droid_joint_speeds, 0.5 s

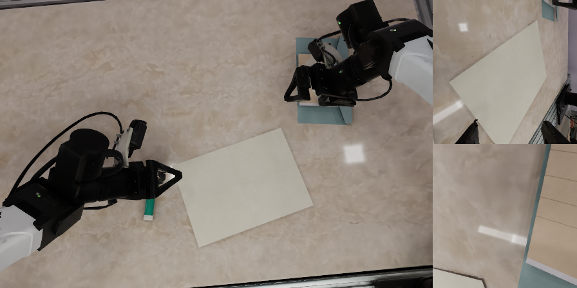R joints 14 127 100 -55 -29 16, 421 -213 49, -1 48 -88, -1 -88 -48, 94. L joints -35 96 48 0 34 -44, 269 93 87, 13 -77 -62, -15 -63 76, 55. Camera 156 -6 752, 25 0 -97, -9 -100 -2

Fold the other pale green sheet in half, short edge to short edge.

[0.39, -0.03, -0.07, -0.09, 0.41, 0.10, 0.00, 0.08, 0.37, 0.44, -0.51, 0.26, 0.42, 0.73]
